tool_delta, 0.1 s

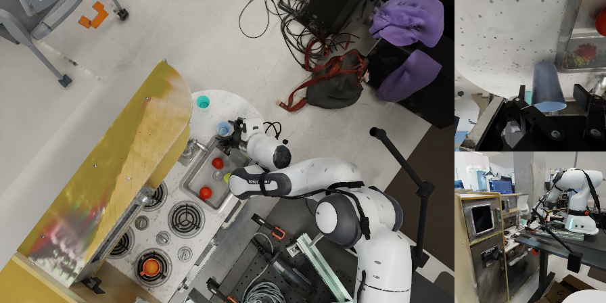R -12 1450 299, -50 78 38, -61 0 -79, 72. Camera 1562, 0 99 15, 100 0 0

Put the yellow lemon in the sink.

R503496512501498501496
